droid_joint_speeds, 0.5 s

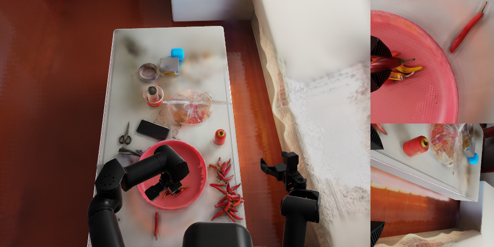R joints 7 -8 -16 -116 10 46 40, 480 -328 213, 79 23 -57, 27 -96 -1, 94. L joints -69 23 -95 -78 -89 -75 -21, 363 126 96, -5 6 -100, 81 59 0, 12. Camera 68 58 1440, 43 -1 -90, -3 -100 -1

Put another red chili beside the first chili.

[0.00, 0.00, 0.00, 0.00, 0.00, 0.00, 0.00, 0.00, 0.43, 0.44, 0.28, -0.49, 0.99, 0.63, -1.36, 0.95]
